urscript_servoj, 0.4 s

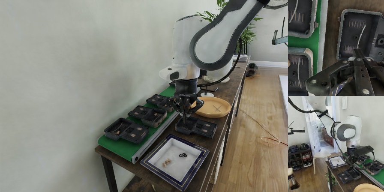R joints -19 26 15 -122 -12 146 -93, 563 -28 51, -3 2 -100, -99 -11 2, 1. Camera 380 463 390, 55 -73 -42, -82 -57 -7
servoj([-0.3272, 0.4477, 0.2654, -2.1374, -0.2043, 2.5555, -1.6197])
rq_move(253)

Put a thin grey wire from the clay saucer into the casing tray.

servoj([-0.3190, 0.4590, 0.2511, -2.1332, -0.2358, 2.5848, -1.6093])
rq_move(255)
